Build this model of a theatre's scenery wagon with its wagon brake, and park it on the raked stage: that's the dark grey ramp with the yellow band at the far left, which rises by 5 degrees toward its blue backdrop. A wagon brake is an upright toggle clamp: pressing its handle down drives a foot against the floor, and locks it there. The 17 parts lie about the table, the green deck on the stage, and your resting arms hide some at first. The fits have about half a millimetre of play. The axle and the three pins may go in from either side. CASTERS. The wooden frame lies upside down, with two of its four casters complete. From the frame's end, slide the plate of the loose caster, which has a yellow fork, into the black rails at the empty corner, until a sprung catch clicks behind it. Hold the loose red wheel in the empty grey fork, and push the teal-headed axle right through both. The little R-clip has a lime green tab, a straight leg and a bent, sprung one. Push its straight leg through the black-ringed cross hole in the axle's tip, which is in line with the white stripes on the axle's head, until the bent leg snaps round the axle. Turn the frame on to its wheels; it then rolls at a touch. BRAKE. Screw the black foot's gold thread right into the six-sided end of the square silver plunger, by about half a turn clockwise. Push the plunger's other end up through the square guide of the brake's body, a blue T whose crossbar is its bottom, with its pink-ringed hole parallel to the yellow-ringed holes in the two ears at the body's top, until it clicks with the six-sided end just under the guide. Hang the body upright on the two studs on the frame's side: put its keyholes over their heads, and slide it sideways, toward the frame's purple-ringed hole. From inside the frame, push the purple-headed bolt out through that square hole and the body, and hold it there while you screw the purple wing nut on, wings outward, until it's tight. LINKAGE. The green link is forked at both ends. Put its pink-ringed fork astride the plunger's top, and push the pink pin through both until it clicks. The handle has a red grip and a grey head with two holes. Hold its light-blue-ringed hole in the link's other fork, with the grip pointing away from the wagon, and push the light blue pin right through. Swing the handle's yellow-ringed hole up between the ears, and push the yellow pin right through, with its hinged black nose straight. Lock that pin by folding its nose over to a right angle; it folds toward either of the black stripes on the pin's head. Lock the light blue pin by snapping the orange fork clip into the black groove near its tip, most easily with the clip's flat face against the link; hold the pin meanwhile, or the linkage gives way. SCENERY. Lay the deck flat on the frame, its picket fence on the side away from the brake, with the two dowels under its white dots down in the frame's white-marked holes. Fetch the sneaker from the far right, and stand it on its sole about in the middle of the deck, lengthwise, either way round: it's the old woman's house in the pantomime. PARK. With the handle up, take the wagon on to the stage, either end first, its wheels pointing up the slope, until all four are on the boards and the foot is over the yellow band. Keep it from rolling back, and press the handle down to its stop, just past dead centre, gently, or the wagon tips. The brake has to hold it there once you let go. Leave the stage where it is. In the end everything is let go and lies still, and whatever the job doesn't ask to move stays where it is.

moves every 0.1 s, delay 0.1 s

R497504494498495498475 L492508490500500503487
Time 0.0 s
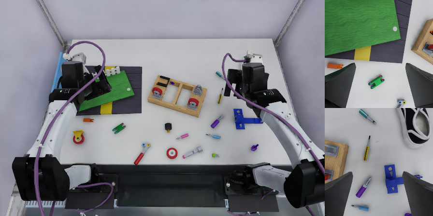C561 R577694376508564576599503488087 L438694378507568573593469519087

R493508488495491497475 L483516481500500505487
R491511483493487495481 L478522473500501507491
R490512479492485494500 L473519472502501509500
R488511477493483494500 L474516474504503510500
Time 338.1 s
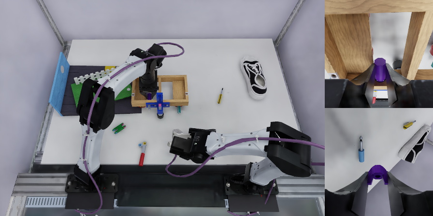C561 R550719340520568571502428569032 L486719387499598521600500502018

R458483519525493500490
R455482519525492499490
R457484517523492499490
R453485516524492499490
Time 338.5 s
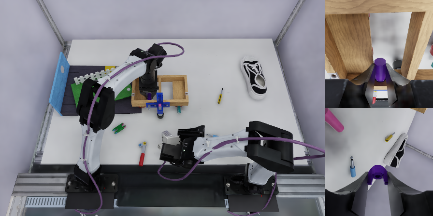C561 R537718344515552584493415553032 L486719387499598521600500502018

R451485516524493501490
R448485516525493501490
R445486516525493503490
R444485515525494504490
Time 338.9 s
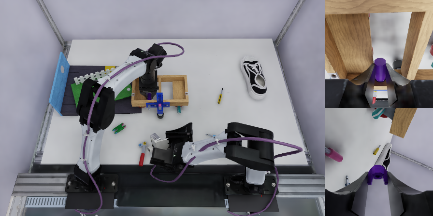C561 R527719347509539592487409540032 L486719387499598521600500502018

R451484513522496505490
R451485511520497507490
R450485511519498508490
R446487511519499510490
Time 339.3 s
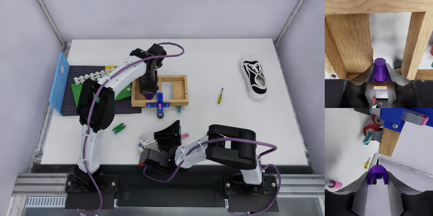C561 R515720351502525597485404525032 L486719387499598521600500502018

R445489511518499511490
R447488510516500513490
R453486508514501514490
R460485507511501514490
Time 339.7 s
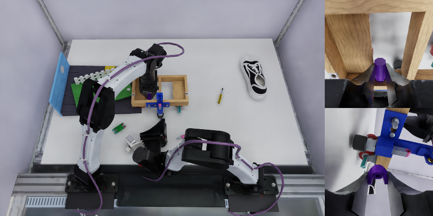C561 R498722355496510599488401509031 L486719387499598521600500502018

R469487505509502513490
R478490504507502510490
R485493506505502508490
R490495508504501506490
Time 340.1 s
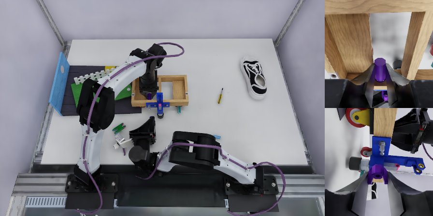C561 R490720356495503600495400503031 L486719387499598521600500502018

R492496509503501506490
R492497509503501506490
R494499512502501505490
R496499514501501505490
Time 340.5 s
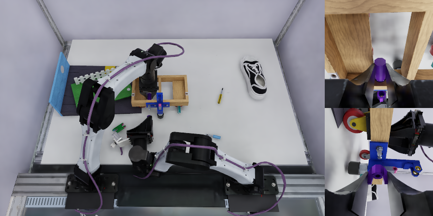C561 R487719357496501600497400501031 L486719387499598521600500502018

R497499515501500504490
R496499513501500504490
R495499509501499504490
R494500506501499504490
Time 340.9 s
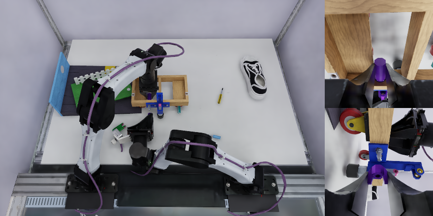C561 R488719360498501600498400501031 L486719387499598521600500502018

R494501505501499503490
R495501505501499503490
R495500505501499503490
R496500504501499503490
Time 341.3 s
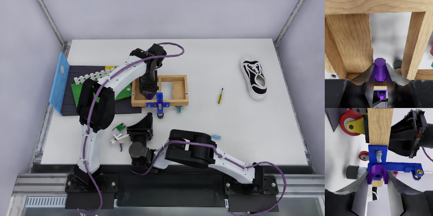C561 R488719360497501600498400501031 L486719387499598521600500502018

R498499503
R499499502
hold
hold
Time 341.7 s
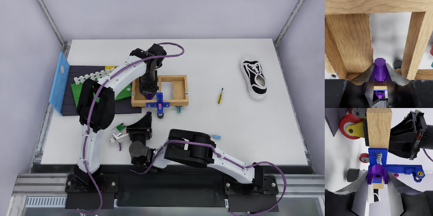C561 R487719361497500600500400500031 L486719387499598521600500502018

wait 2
R500500501
R501500503
R501500504500501500490
R501500506
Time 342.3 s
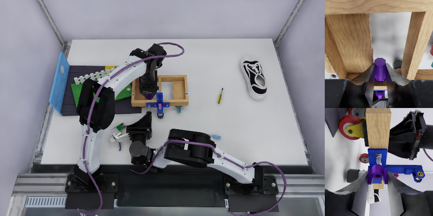C561 R487719361496500600501400500031 L486719387499598521600500502018

R501500504
hold
hold
hold
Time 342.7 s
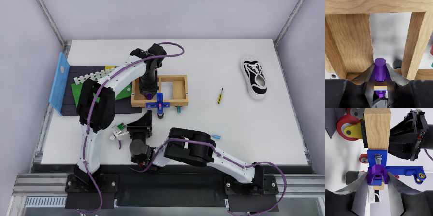C561 R487719363497499600501400500031 L486719387499598521600500502018

hold
R500500501
R500500502
R500500503
R500500504
R500500505
R500500505
R500500505
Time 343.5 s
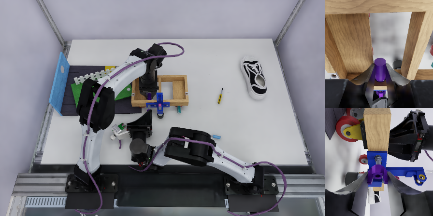C561 R487719364497499600502400499031 L486719387499598521600500502018

R500501506
R499501507
R499501508
R499501508
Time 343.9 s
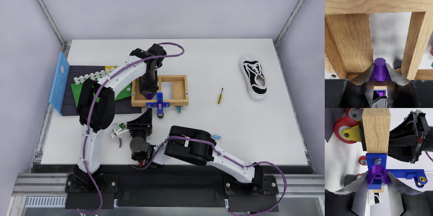C561 R487719365497499600502400499031 L486719387499598521600500502018

R500502508
R499502506
R499502504
R499502502
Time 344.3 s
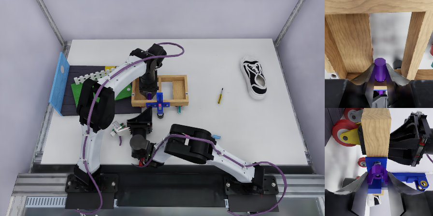C561 R487719367497499600501400499031 L486719387499598521600500502018

R500501501
hold
hold
hold
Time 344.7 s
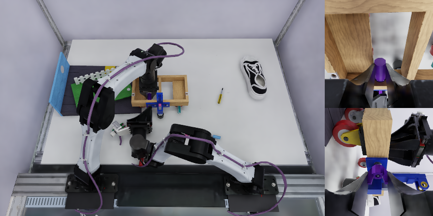C561 R487719367497500600500400500031 L486719387499598521600500502018

hold
R500501502 L499500498
R500500503 L499500496
R501500504 L499501495499501500490
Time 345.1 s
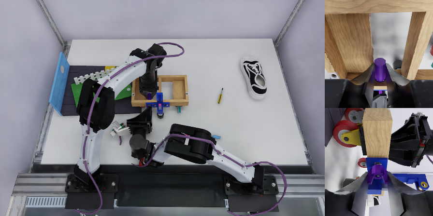C561 R487719367497500600501400500031 L486719387499598521600501502018

R501500504 L498501493498501501490
R501500504 L497502491497500501490
R501500504 L497502490497501501490
R501500504500500508490 L498502490497501501490
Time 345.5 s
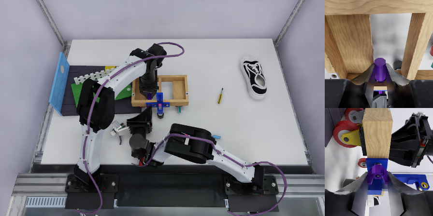C561 R487719368497500600500400500031 L486719387499598521600500502018

R501499504500500516490 L498502490497501501490
R501499503500500523490 L497502490497501501490
R501499502500499527490 L497502489496501501490
R502498502500499529490 L498502488496501500490
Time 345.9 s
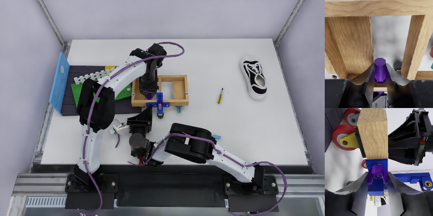C561 R487719368498499600516401500031 L486719388499598522600501502018

R502498502500499530490 L498502489496501500490
R502498502500498530490 L498502489496501500490
R503498502500498530490 L498502489496500500490
R503498502500498530490 L498502489496500500490
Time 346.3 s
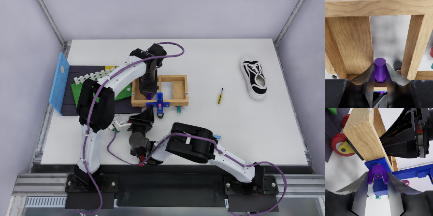C561 R487719368499499600540408499031 L486719387499597522600501502018

R503498502500498530490 L498502489496500500490
R504498502500498529490 L498502489496500501490
R504499502500498529490 L498502489496500500490
R505498502500498529490 L499502489496500500490
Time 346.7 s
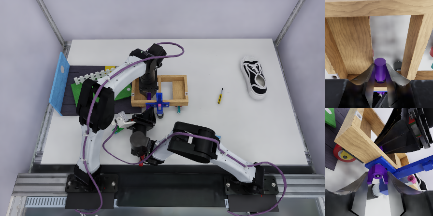C561 R487719368499499600564423500031 L486719387499597522600501501018

R505499502500498529490 L499502489496500500490
R505499503500498530490 L499502490496500501490
R506498503500498530490 L499502490496500501490
R506499503500498530490 L499502490496500501490
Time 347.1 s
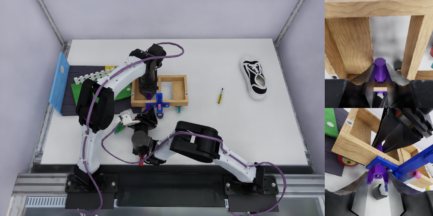C561 R487719368499498600582443500031 L486719387499597522600501501018

R506499503500498529490 L499502490496500500490
R506498503500499529490 L499502490496500500490
R506498503500499529490 L499502490496500501490
R506499502500499528490 L499501493497500500490
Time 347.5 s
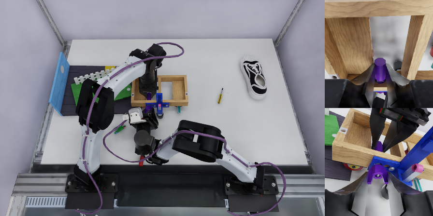C561 R487719368499498600595468501031 L486719387499597522600501501018

R505499502500498525490 L500500496498500500490
R505499501500498522490 L500500498499499500490
R505499501500498522490
R505499501500498524490
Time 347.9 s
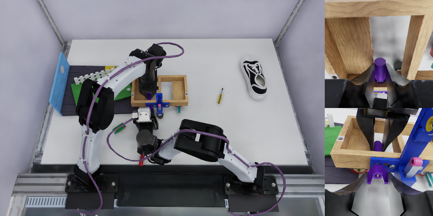C561 R487719368499498600600494501031 L486719387499597522600501501018

R505499501500498526490
R505499501500498527490
R506500501500498528490
R506500501500498528490
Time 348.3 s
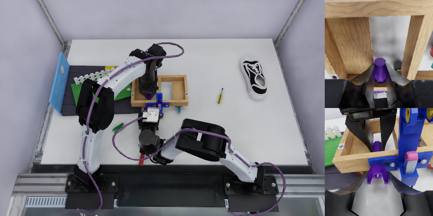C561 R487719368499498600598521501031 L486719387499597522600501501018

R506500501500498528490
R506500500500498528490
R506500501500498527490
R506500501500498527490
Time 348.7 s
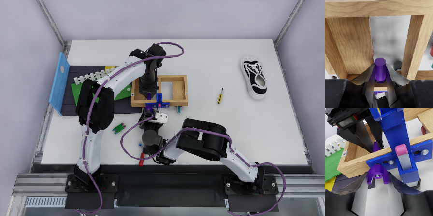C561 R487719368499498600588548502031 L486719387499597522600501502018

R505500500500498527490
R506500500499498527490
R505501500499498527490
R505501500499498527490
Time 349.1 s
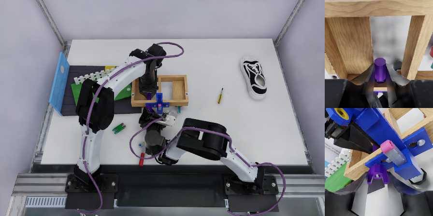C561 R487720368499498600574568502031 L486719387499597522600501502018

R505501500500498526490
R505501500500498526490
R505501500500499527490
R505501501500499528490
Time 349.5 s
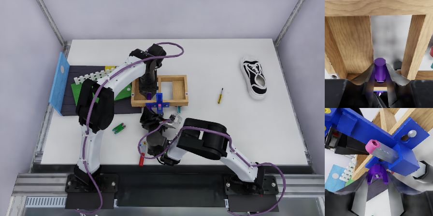C561 R487720368499498600554584502031 L486719387499598522600501502018

R505502501500499529490
R506502501500499530490
R506502501500499530490
R506502501501499530490
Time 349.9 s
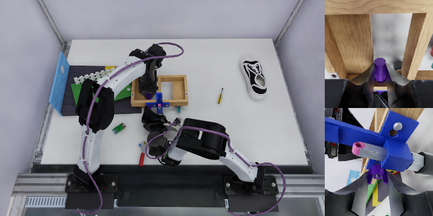C561 R487720368499499600526597501031 L486719387499598522600501503018

R505502501501499521490
R505501501501499513490
R505501501500500506490
R505501501
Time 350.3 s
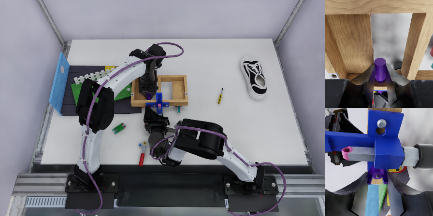C561 R487720368499498600509600502031 L486719387499598522600501503018

R505502501
R505501501
R505502501
R505501501
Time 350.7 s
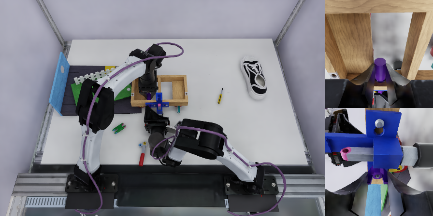C561 R487720368498499600506600502031 L486719387499598522600501503018

R505501501
R505501501
R504501501
R504501501
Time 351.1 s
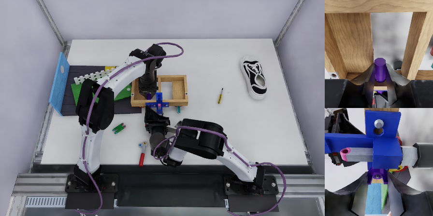C561 R487720368497498600505600502031 L486719387499598521600501503018

R504501501
R504501501
R503501501
R503501501
R503501501
R503501501
R503501501
R501500500500501499490
R500498499500500500490 L501500499
R498496499500499502490
R497495498501499503490
R496494498501499504516
R495493497501498505516
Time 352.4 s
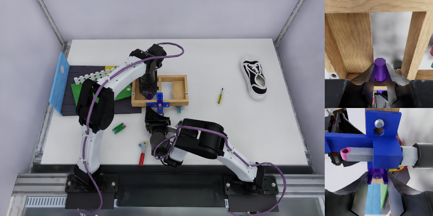C561 R487720368497499600506600502032 L486719387499598522600500503018

R495493497501498505514
R490492494501496505500 L499500503
R486491490502495505500 L498500506
R486491490502495506500 L498500506
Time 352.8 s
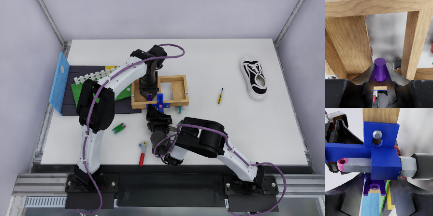C561 R490720370501499600508600501046 L487719385499598519600501502018

R486490490502494506500 L498500506
R486490490502494507500 L499500506
R487492486502495506500 L499500506
R489494483502495504500 L499500506
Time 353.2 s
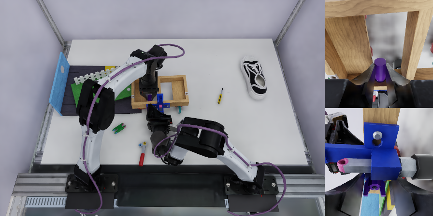C561 R490720370501499600508600501046 L487719385499598519600501502018

R491496481501496503500 L499500505
R494498485501497502500 L500500504
R499501488500499498500 L501500503
R500500489500500497500 L500499503
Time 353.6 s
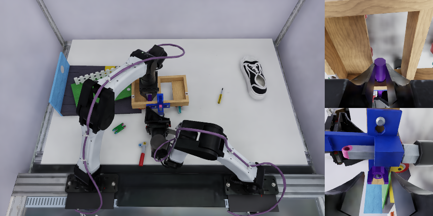C561 R488719366498498600505600502046 L487720385499598520600500502018

R501502487500500494500 L500499502
R500501486500500493500 L500499502
R500500487500500494500
R499498491500500474500
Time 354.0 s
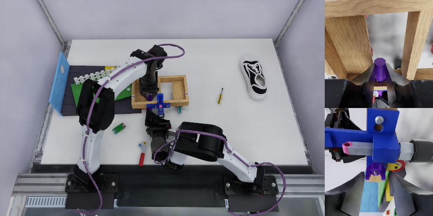C561 R488720364498498600510599502046 L487720385499598520600500502018

R499497493500500454500
R498496495500500435500
R498497495500500424500
R497501495499500418500
